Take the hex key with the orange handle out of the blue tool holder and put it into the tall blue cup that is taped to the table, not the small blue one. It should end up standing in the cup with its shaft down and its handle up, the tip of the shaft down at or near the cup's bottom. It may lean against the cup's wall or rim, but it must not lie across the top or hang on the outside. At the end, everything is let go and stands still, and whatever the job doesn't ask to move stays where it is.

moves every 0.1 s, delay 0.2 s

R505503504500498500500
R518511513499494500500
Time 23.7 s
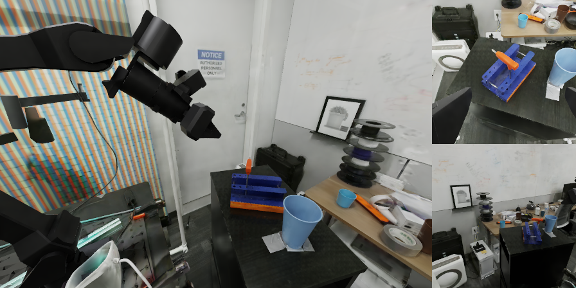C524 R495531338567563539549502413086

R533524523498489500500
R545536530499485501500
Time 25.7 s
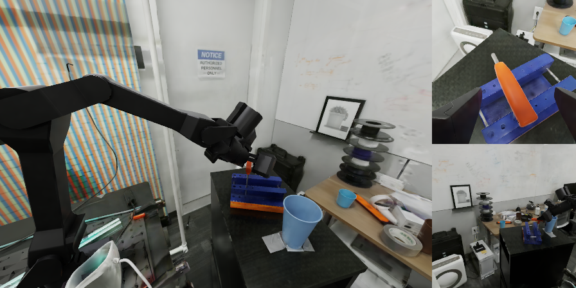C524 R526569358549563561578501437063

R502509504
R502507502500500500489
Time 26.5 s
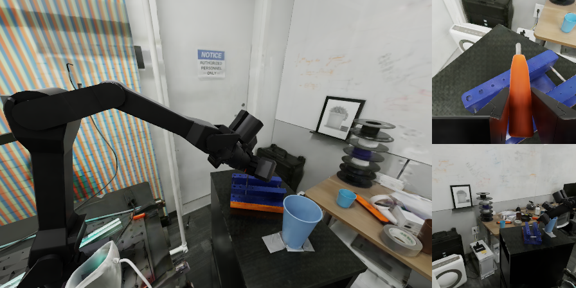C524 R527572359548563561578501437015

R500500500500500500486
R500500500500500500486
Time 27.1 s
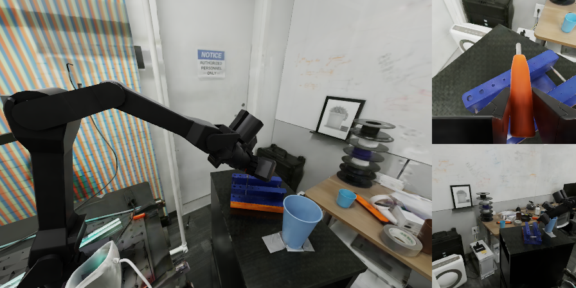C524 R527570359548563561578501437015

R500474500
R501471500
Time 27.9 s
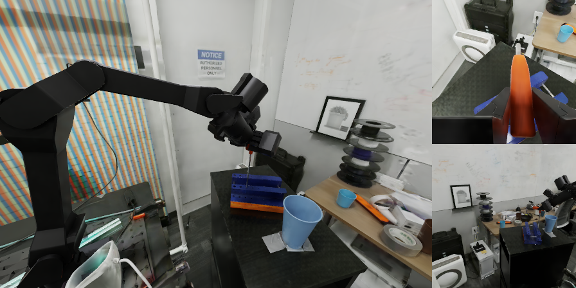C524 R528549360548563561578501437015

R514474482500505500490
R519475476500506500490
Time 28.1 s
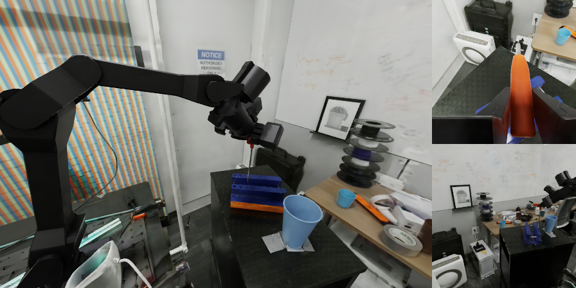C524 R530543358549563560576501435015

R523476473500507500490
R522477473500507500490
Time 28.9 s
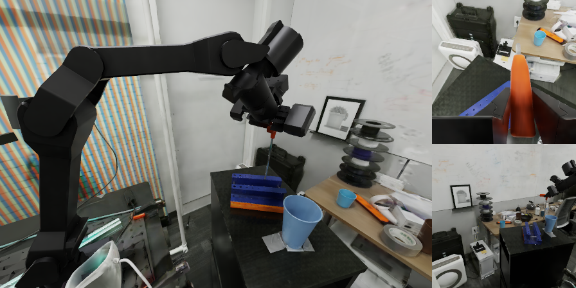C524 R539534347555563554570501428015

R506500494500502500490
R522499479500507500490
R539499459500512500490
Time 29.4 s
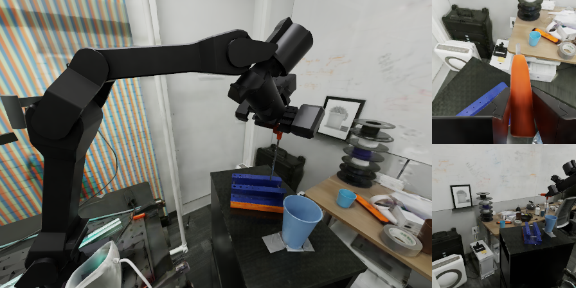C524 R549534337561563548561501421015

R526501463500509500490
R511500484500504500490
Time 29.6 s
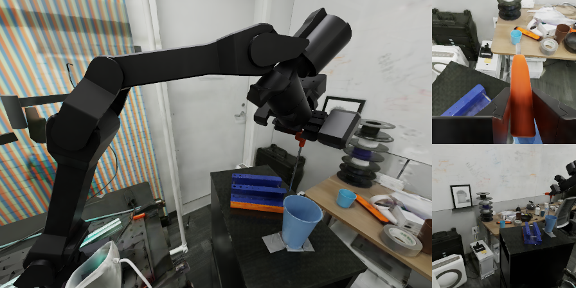C524 R557534326565563542554501416015

R502500497
hold
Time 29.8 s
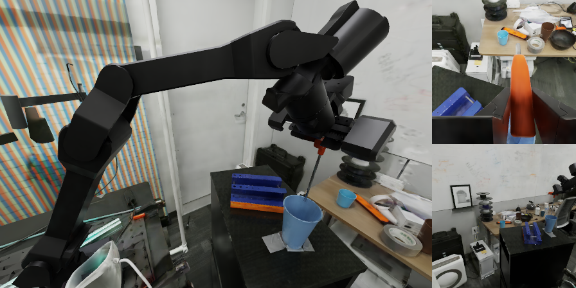C524 R558535324566563541552501415015

hold
hold
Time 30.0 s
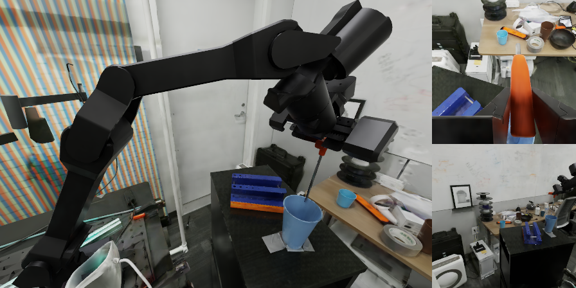C524 R558535324565563541552501415015

hold
R511536504497500505490
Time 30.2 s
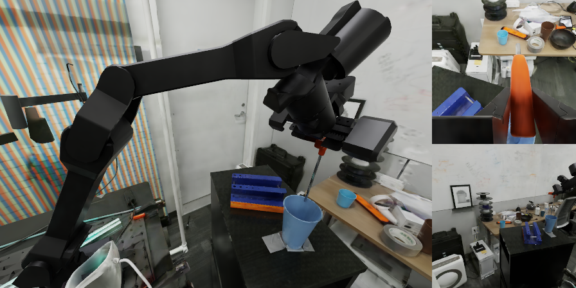C524 R559536324565564541552501415015

R523607512491500515490
R521630514489500518490
R508581508493500512490
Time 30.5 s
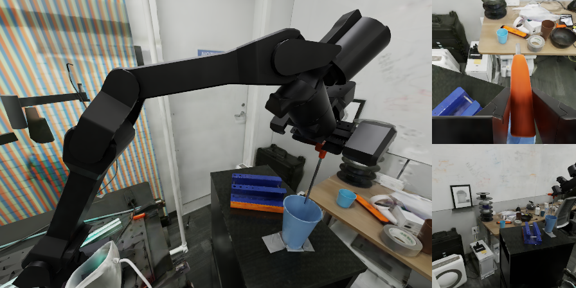C524 R562550326561569538552502414015

R501518502498500503490
R501494500
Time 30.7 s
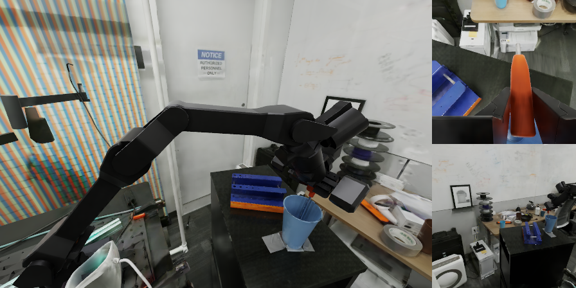C524 R564572328552579533552502414015

hold
hold
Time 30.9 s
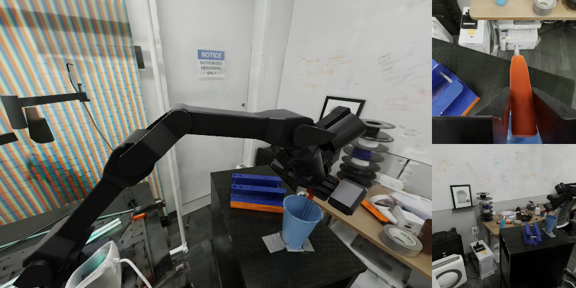C524 R564571328553578533552501414015

hold
R500502499
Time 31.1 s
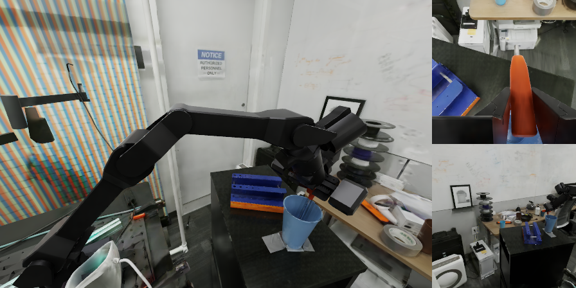C524 R564571328553578533552502414015

R500504499500499499490
R500504500
R500503500
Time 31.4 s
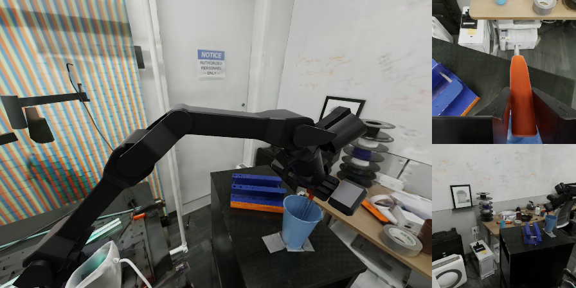C524 R564572328553578533552501415015

R500500500500500500522
R500500500500500500522
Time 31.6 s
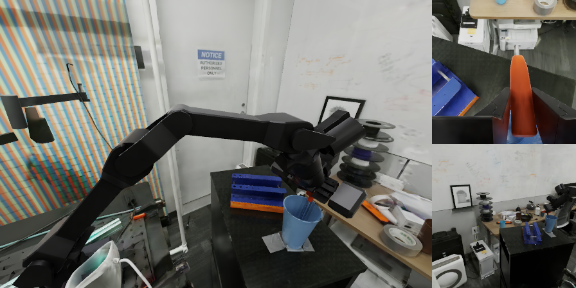C524 R564573328553578533552501415015

R500500501500500500521
hold
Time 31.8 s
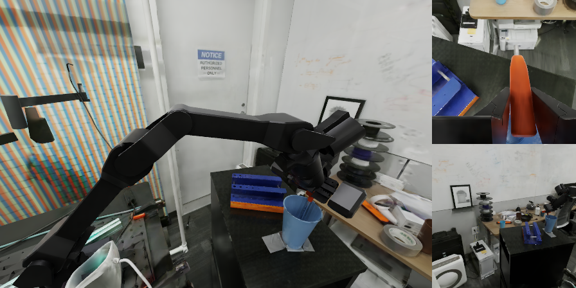C524 R564572328553578533552501415037

hold
hold
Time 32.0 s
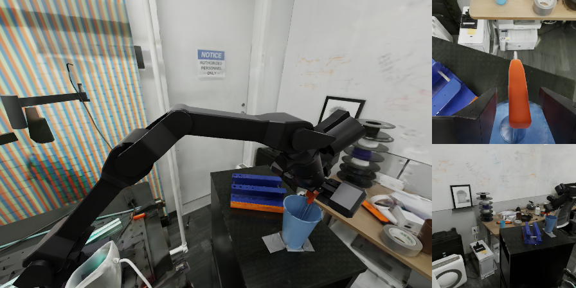C524 R564572328553578533552501415036

hold
hold
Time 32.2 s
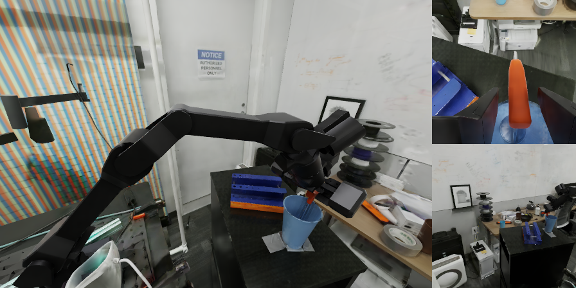C524 R564572328553578533552501415036

R496493498500500500519
R492487495500500500519
R485475491500500500528
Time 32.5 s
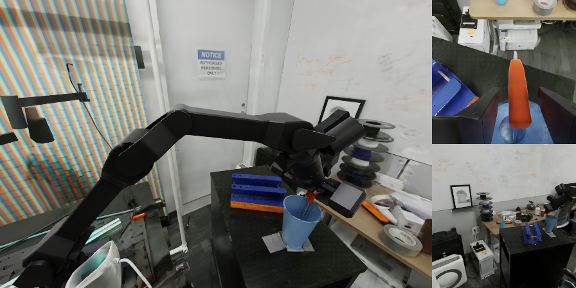C524 R563571327553578533552501415052

R481468488500500500517
R480467487500500500522
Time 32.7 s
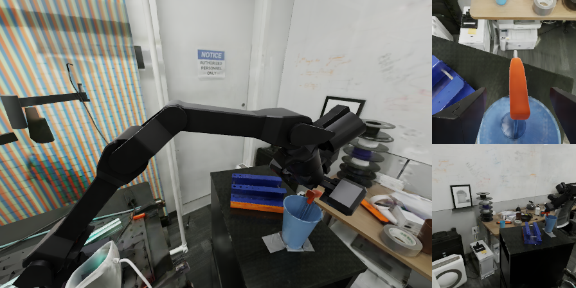C524 R560566325553578533552501415071

R481468488500500500509
R485477491499500500507
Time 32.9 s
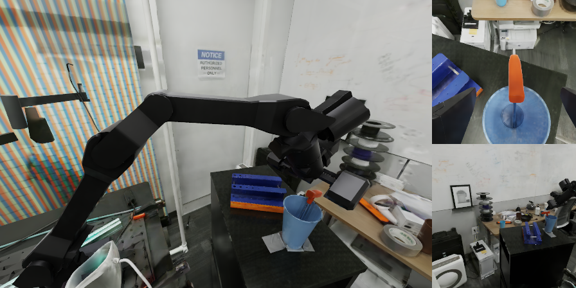C524 R556559323553578534552501415084

R490484494
R496493498
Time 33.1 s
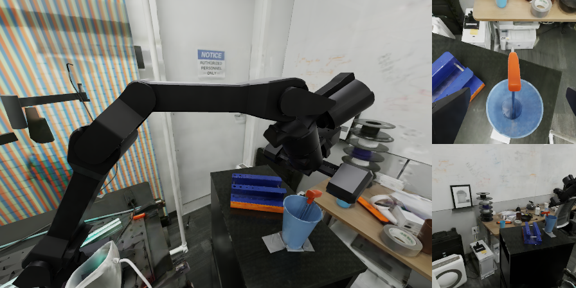C524 R554555321553578533552501415087

R499498499
hold
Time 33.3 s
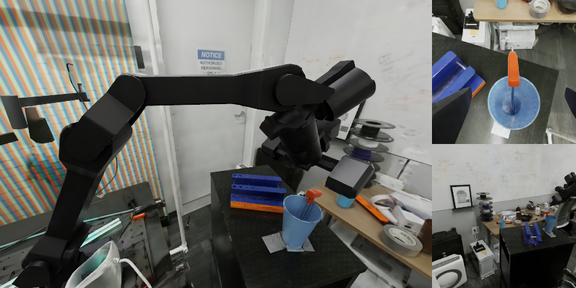C524 R553553321553578533552501415086

hold
hold
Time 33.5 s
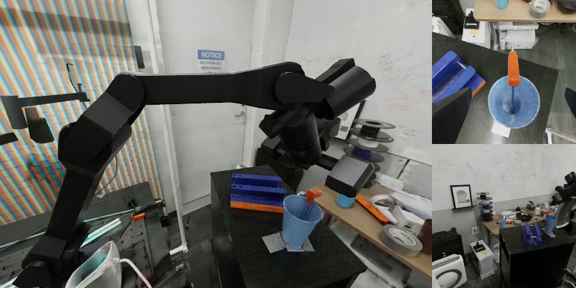C524 R553553321553578533552501415086

hold
hold
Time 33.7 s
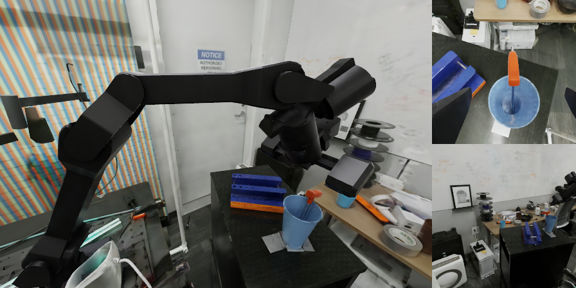C524 R553553321553578533552501415086

hold
hold
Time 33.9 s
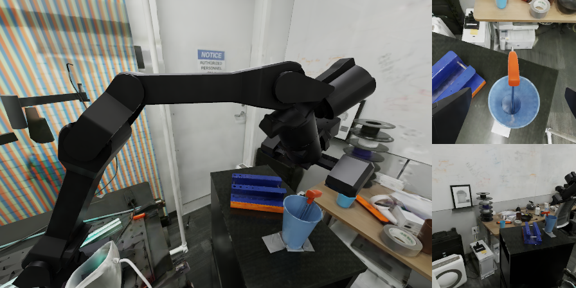C524 R553553321553578533552501415086

hold
hold
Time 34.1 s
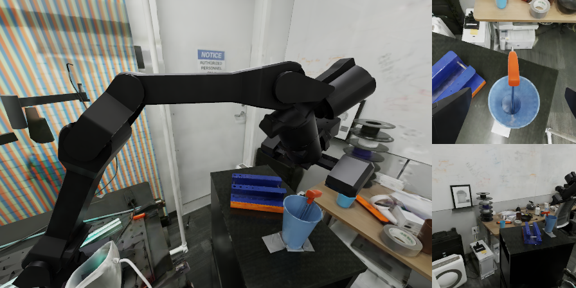C524 R553553321553578533552501415086

hold
hold
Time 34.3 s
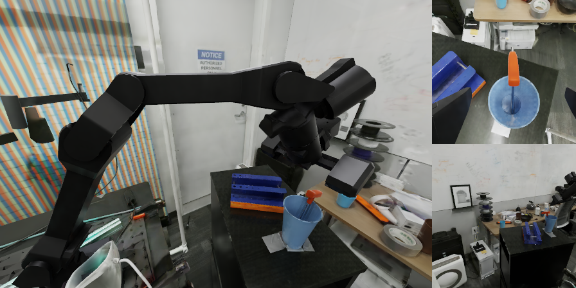C524 R553553321553578533552501415086

hold
hold
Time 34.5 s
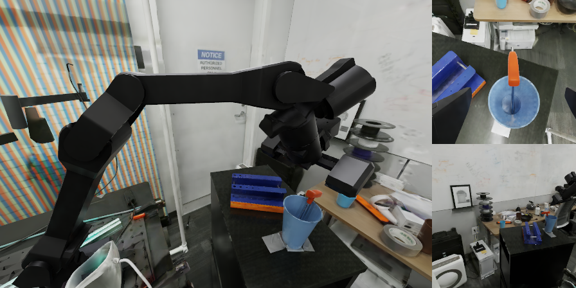C524 R553553321553578533552501415086

hold
hold
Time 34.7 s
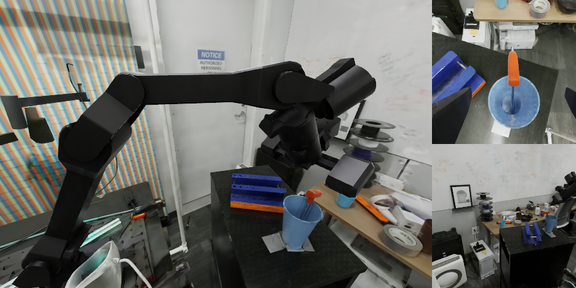C524 R553553321553578533552501415086

done
